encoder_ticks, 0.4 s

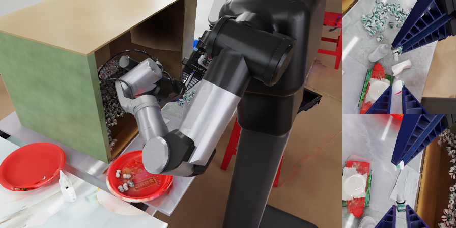R joints 82 -147 -55 -136 10 15 -49, 268 -48 138, 16 70 -69, 85 26 46, 13. L joints -18 38 -20 -121 79 77 96, 252 9 142, -5 -78 -62, -74 -39 55, 13. Camera -149 772 747, 39 -68 -62, -87 -50 0
2983,376,1419,495,2158,2216,1487,13,1844,2480,1816,671,2944,2922,3139,13

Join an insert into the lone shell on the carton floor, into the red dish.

2984,367,1415,489,2156,2229,1487,0,1827,2470,1805,685,2943,2926,3143,0
